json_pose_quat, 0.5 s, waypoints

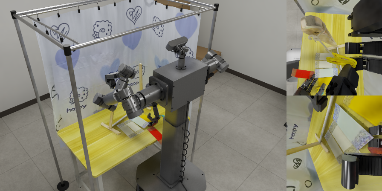R 361 -26 103, 66 59 -46, 66 -17 73, 118, tips -60 -30 151, -99 -164 147, -74 -184 143, -6 -90 61. L 489 157 403, -30 -16 -94, 81 49 -34, 0, tips -58 103 101, -54 108 108, -26 118 110, -11 105 32. Camera -910 1076 1458, 63 -53 -56, -65 -76 0
{"right": {"position": [0.361, -0.026, 0.103], "rotation": [0.065, 0.565, 0.642, 0.515], "gripper": 0.118, "thumb": [-0.060, -0.030, 0.151], "index": [-0.099, -0.164, 0.147], "middle": [-0.074, -0.184, 0.143], "ring": [-0.006, -0.090, 0.061]}, "left": {"position": [0.489, 0.157, 0.403], "rotation": [0.092, -0.486, -0.857, 0.146], "gripper": 0.000, "thumb": [-0.058, 0.103, 0.101], "index": [-0.054, 0.108, 0.108], "middle": [-0.026, 0.118, 0.110], "ring": [-0.011, 0.105, 0.032]}}

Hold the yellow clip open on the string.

{"right": {"position": [0.363, -0.025, 0.102], "rotation": [0.067, 0.566, 0.642, 0.513], "gripper": 0.121, "thumb": [-0.060, -0.031, 0.151], "ring": [-0.006, -0.089, 0.061]}, "left": {"rotation": [0.092, -0.486, -0.857, 0.145], "index": [-0.055, 0.109, 0.108]}}
